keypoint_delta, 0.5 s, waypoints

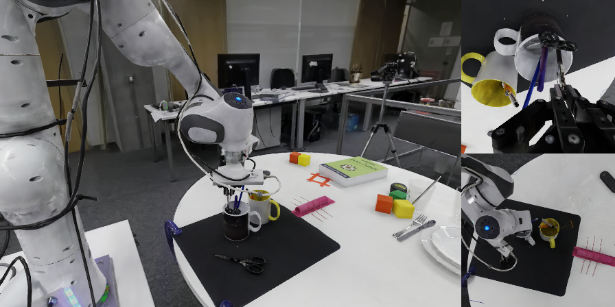R -17 423 735, -9 93 35, -99 -7 -9, 11. Camera 576, -1 37 93, 100 3 0

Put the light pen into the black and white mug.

R497512501521501500490501497
